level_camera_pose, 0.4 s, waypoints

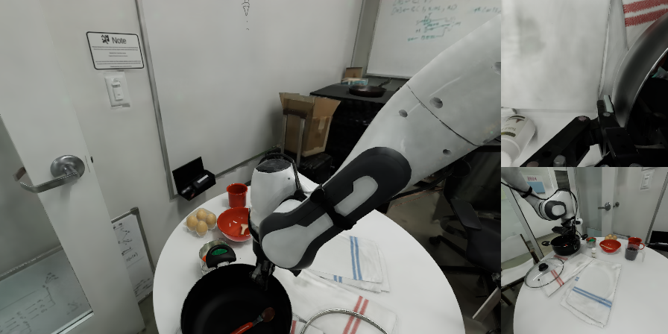R 45 553 422, 1 100 0, -54 0 -84, 25. Camera 631, 0 46 89, 100 -1 0
R511638355501600500446500416025

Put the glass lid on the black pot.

R510636357500600500446500416038
